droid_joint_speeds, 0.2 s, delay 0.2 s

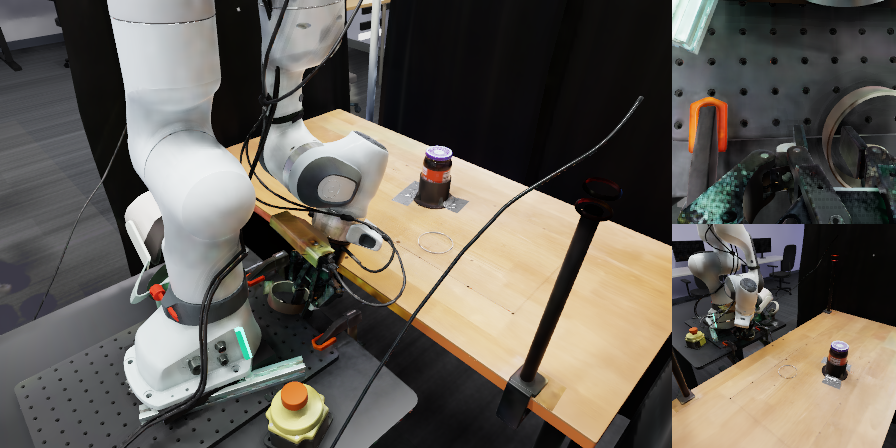R joints -4 2 0 -175 3 152 -7, 161 -9 15, -43 4 -90, 0 100 5, 33. Camera -192 -560 674, 50 64 -58, 78 -62 0

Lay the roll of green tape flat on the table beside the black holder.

[0.00, 0.00, 0.00, 0.00, 0.00, 0.00, 0.00, 0.63]
